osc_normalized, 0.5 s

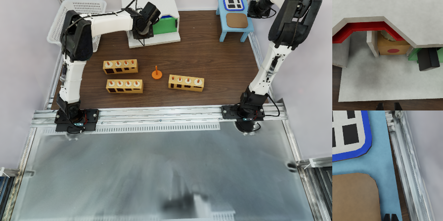R 511 -512 133, 53 -11 -84, -20 -98 0, 0. L 442 84 97, 66 11 -74, 14 -99 -2, 10. Camera -291 -23 746, 39 -1 -92, -3 -100 0

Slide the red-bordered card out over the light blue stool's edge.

[-0.001, -0.003, -0.003, 0.001, -0.004, 0.003, 1.00, 0.000, 0.000, 0.000, 0.000, 0.000, 0.000, 0.80]
